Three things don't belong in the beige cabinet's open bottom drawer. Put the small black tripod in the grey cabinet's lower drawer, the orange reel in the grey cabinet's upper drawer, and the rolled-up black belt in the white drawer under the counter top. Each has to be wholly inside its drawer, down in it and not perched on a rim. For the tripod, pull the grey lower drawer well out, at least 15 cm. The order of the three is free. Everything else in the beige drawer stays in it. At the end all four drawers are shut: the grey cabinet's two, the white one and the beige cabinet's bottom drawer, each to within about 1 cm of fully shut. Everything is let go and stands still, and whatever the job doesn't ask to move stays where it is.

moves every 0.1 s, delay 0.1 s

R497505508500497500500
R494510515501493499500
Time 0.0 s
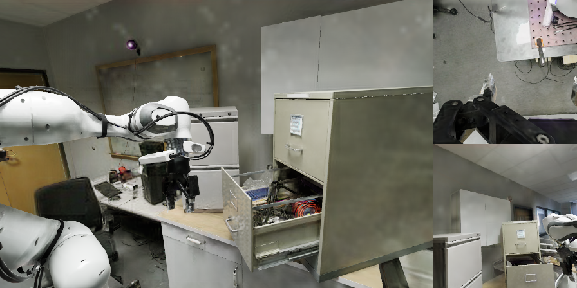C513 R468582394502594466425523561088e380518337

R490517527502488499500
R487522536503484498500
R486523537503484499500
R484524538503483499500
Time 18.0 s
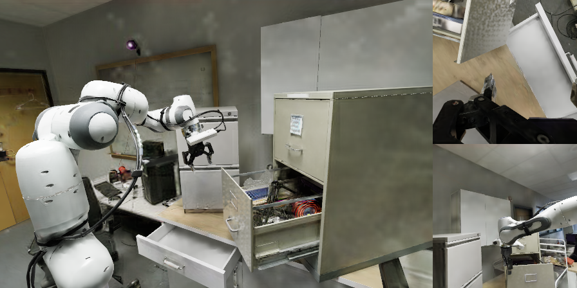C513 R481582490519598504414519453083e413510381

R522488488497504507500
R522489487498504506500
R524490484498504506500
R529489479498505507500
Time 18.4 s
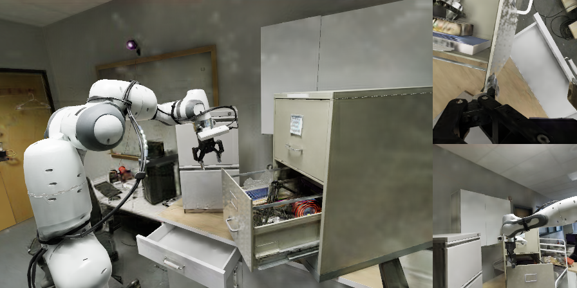C513 R491578485514599502411514457082e417511383

R522491483498504506500
R524492483498504507494
R525493482498504507494
R530492479498504507495
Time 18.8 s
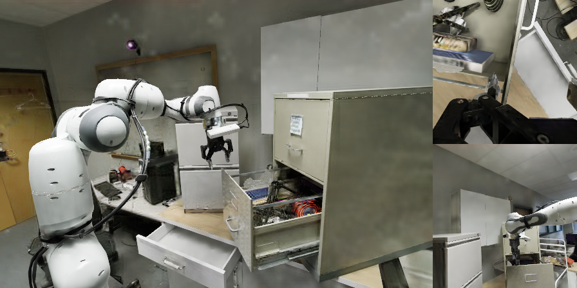C513 R501575479510599501409510461078e421512383

R523493484498503506500
R524493483499503506500
R525492483499504507500
R529491479498504507500
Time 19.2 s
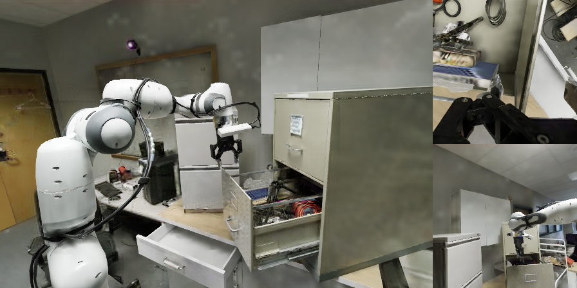C513 R510574472506600500407506464075e425513385

R523492484499504506500
R525494485499504507494
R526496484499504507494
R531496480498504507495
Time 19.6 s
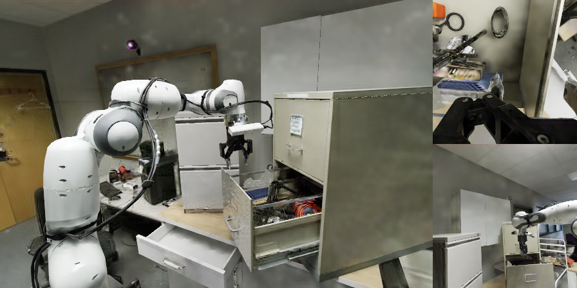C513 R520572465502600499405502468072e430515386

R524497486499503506500
R524505487499503506500
R523512487499503506500
R526518484499504507500
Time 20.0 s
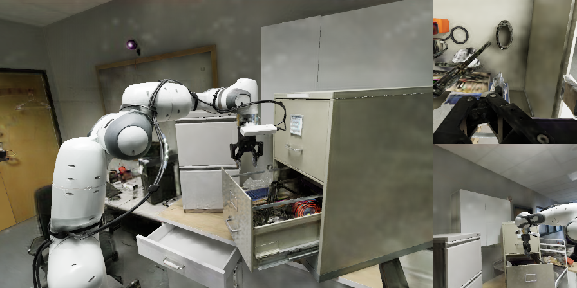C513 R529573459498600498404498471069e436518388

R519514488499503506500
R513522492499502505500
R507529496499502504500
R505537497500502504500
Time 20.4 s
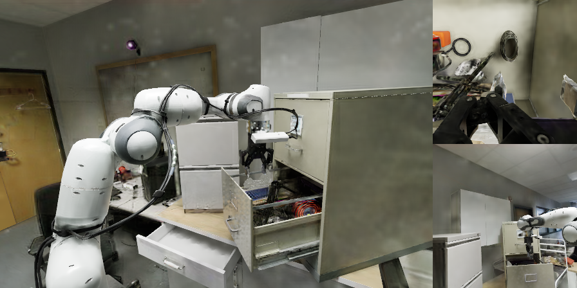C513 R536579454494600498404494473069e442521389

R503530499
R500534499
R496537500
R493543501
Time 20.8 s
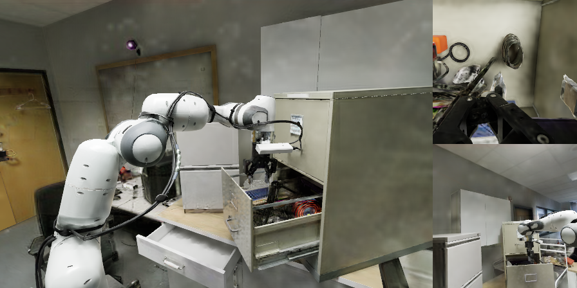C513 R539590454492600497404492474069e445523390

R492534501
R491534500
R492531500
R492530500
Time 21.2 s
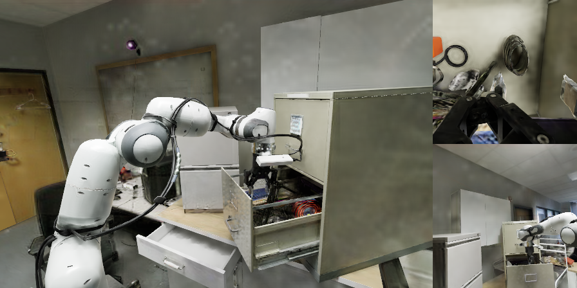C513 R539601454492600497404492474069e445523390

R492528500
R492523501
R492515501
R492512502
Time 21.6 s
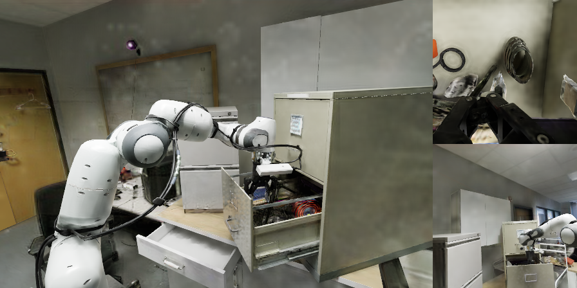C513 R539610453492600497404491475069e446523390

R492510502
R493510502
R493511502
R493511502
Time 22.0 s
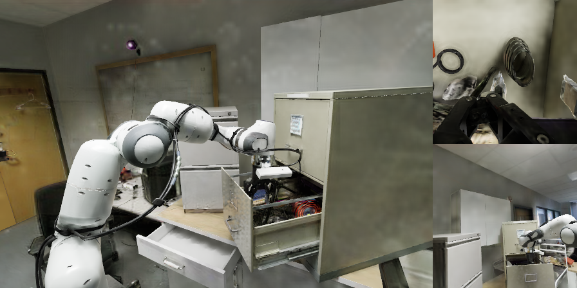C513 R539612453492600497404492475069e446524390

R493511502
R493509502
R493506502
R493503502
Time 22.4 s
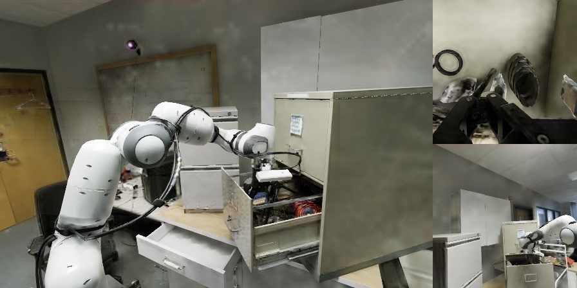C513 R539615453492600497404491475069e446524390

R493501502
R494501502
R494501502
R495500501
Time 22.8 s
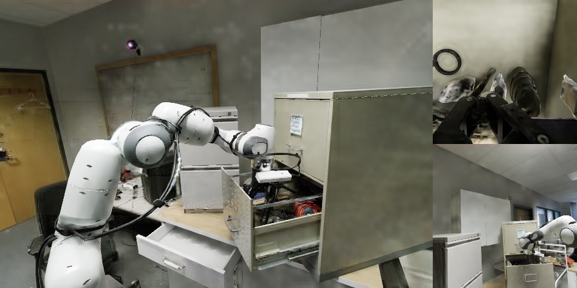C513 R538616454492600498404491474069e446524391

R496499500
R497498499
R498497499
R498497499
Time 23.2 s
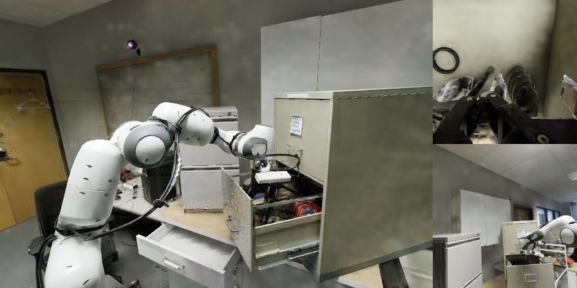C513 R538616454491600498404491474069e446524390

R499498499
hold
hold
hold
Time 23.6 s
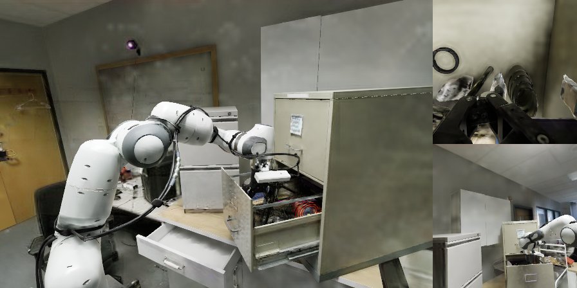C513 R537615454491600498404491474069e445523390

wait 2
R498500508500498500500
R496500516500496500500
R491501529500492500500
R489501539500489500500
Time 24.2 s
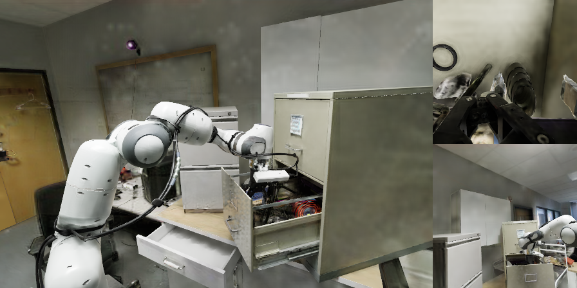C513 R536615456491600498404491473069e445523390

R493501536500489499500
R497514531499490499500
R501526523499491499500
R506527515498493499500
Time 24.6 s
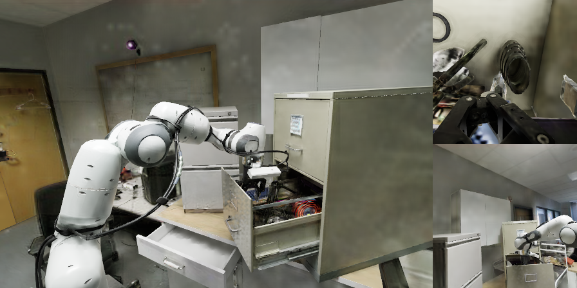C513 R530616466491600500406491466069e445524392

R508531508498495499500
R508529503498496499500
R507525501498496498500
R506523500497496498500
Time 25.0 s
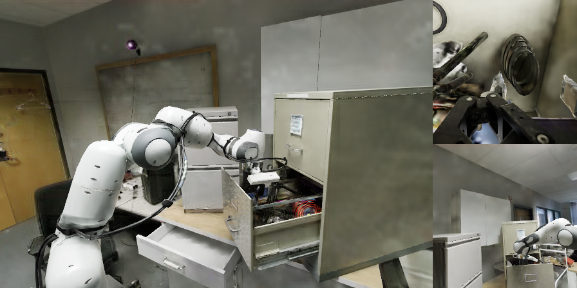C513 R530623469490599500407491465069e447526394

R505520499497496498500
R505518499497496498500
R506515499498496498500
R506514499498496498500
